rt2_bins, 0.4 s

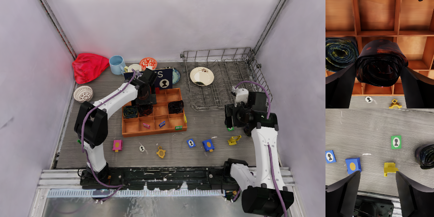R 214 -315 192, 56 10 -82, 18 -98 0, 58. L 359 105 113, 41 4 -91, 10 -100 0, 69. Camera -167 -5 978, 50 1 -87, -1 -100 -2

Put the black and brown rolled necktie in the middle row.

0 128 128 128 128 128 128 80 128 128 114 128 128 128 61
